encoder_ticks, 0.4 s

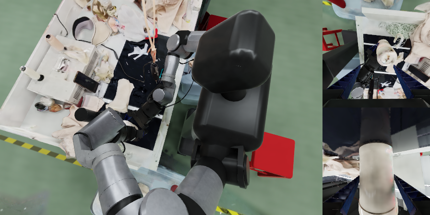R joints -60 -27 87 -99 -162 -36 -9, 371 177 81, 50 70 -50, -81 58 0, 96. L joints 27 151 36 -111 141 58 -42, 333 191 275, -3 -5 -100, 99 11 -4, 102. Camera 171 211 962, 7 -24 -97, -96 -28 0
1370,1743,3035,927,200,1635,1948,96,2352,3765,2460,784,3657,2709,1574,102

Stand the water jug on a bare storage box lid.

1351,1742,3052,926,208,1630,1977,56,2419,3876,2470,865,3670,2656,1502,103
